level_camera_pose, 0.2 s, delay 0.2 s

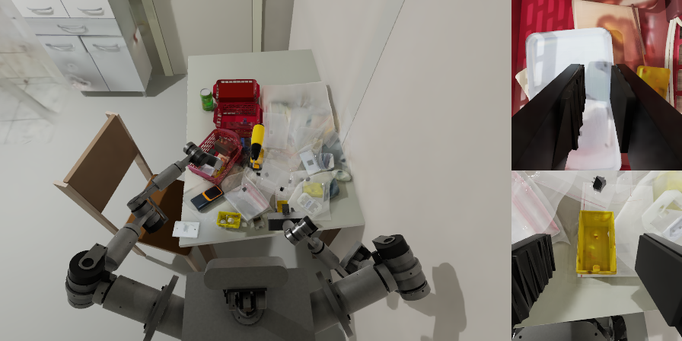R 125 1143 504, 1 77 64, 100 -4 3, 60. L -194 1199 781, 19 91 36, 88 0 -48, 19. Camera 1242, 1 85 53, 100 -1 0
R531786376501577564600496503060 L451800445519591536588500452019

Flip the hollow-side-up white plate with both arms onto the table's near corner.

R531786376501577564600496503061 L451799446519591536588500453058
